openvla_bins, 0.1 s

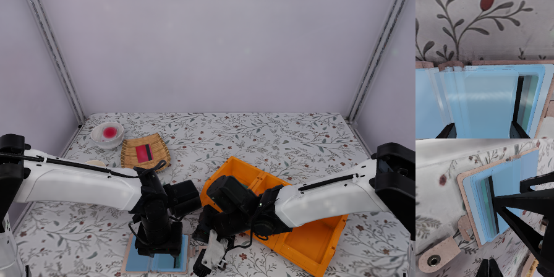R -28 247 666, -66 46 59, -72 -62 -32, 0. L -111 287 658, 2 77 64, 100 0 -4, 50. Camera 668, -2 -76 -65

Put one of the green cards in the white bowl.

128 128 128 128 128 128 0 128 127 127 128 135 119 138
